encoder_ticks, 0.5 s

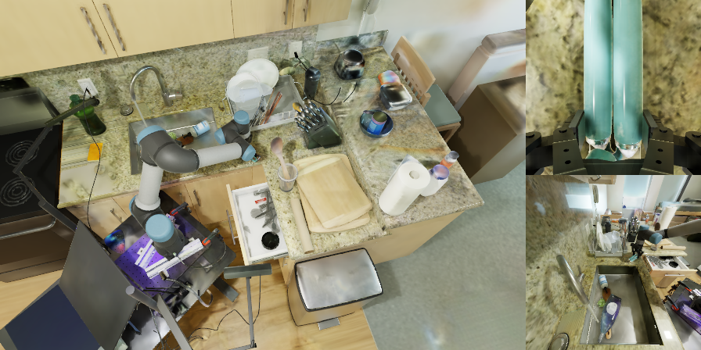R joints -188 -64 97 -123 -90 -103, 626 48 25, -1 0 -100, 100 9 -1, 45. Camera -133 -725 1592, 39 32 -86, 64 -77 0
-91,1319,3154,649,1024,877,45

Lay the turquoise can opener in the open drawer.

-116,1249,3158,715,1021,914,5
